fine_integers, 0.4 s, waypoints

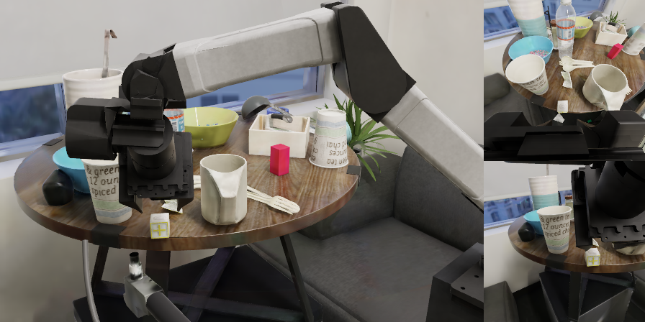R 388 316 73, 63 -44 -63, -58 -82 -1, 52. Camera -195 672 405, 70 -62 -36, -67 -74 0
38751,31631,7259,25061,-8032,11910,5176

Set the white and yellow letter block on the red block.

39350,32318,5939,24843,-8062,12282,5275
